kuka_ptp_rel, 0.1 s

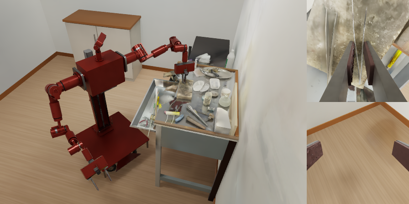R joints 112 -78 -84 -78 16 53 -10, 611 -405 -232, 75 0 -66, 0 -100 1, 94. L joints -51 17 35 -108 -106 92 -8, 417 558 48, 11 -5 -99, -40 -92 0, 12. Torso joints 560. Base. Head 47 37. Camera 1384 -648 1142, -56 50 -66, 66 75 0

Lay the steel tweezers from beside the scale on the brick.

L: PTP_REL {A1 0.22, A2 -0.08, A3 0.07, A4 -0.20, A5 0.19, A6 -0.28, A7 -0.05}
L: GRIP(0.0)
